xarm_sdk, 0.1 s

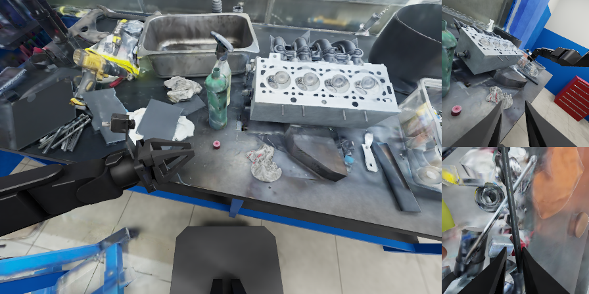R 501 -763 70, 20 -34 -92, -24 -93 29, 20. L 383 96 216, 39 -92 -6, -81 -37 45, 28. Base. Camera 219 24 515, 50 0 -87, 0 -100 -1
right.set_servo_cartesian([500.5, -763.1, 70.3, 162.6, -15.4, -9.5])
right.set_gripper_position(168)
left.set_servo_cartesian([382.8, 95.6, 215.5, 97.4, -62.9, 16.4])
left.set_gripper_position(242)
base.move(0.0, 0.0, 0.0)

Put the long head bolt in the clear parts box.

right.set_servo_cartesian([499.9, -763.8, 70.2, 162.6, -15.4, -9.6])
right.set_gripper_position(176)
left.set_servo_cartesian([382.8, 95.6, 215.5, 97.3, -62.9, 16.4])
left.set_gripper_position(253)
